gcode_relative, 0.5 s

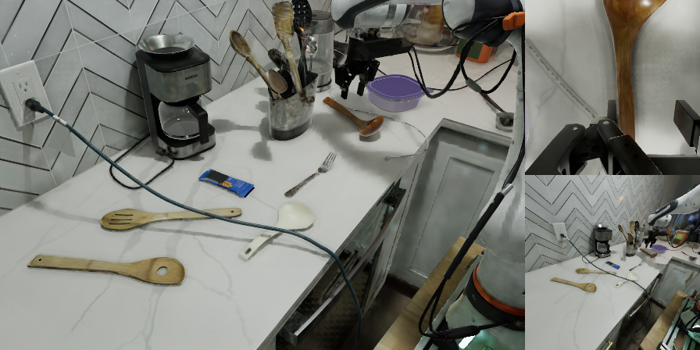R 560 -312 90, 2 2 -100, 34 94 3, 53. Camera 2 641 614, 55 -57 -61, -72 -70 1

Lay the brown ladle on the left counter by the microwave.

G91 G1 X-1.1 Y-0.4 Z0.3 A0.1 B0.0 C0.3 S52.7
